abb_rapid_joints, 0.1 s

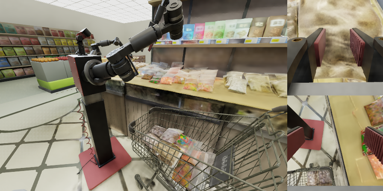R joints 34 31 20 -70 130 108 -35, 383 -199 331, -6 48 -87, 99 12 0, 83. L joints -41 10 21 -93 -77 70 -52, 725 530 199, 69 11 -71, 16 -99 0, 30. Camera -266 -973 360, 58 71 -40, 78 -63 0
T_ROB_R: MoveAbsJ [34.1,30.8,20.1,-69.5,130.1,108.2,-35.4], vmax, fine, tool0;
T_ROB_R: g_MoveTo 83.3;
T_ROB_L: MoveAbsJ [-40.9,10.3,20.6,-92.8,-77.3,70.1,-52.4], vmax, fine, tool0;
T_ROB_L: g_MoveTo 30.3;

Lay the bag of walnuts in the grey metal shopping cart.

T_ROB_R: g_MoveTo 85.5;
T_ROB_L: MoveAbsJ [-45.1,9.9,17.0,-97.3,-78.9,76.7,-52.9], vmax, fine, tool0;
T_ROB_L: g_MoveTo 0.0;
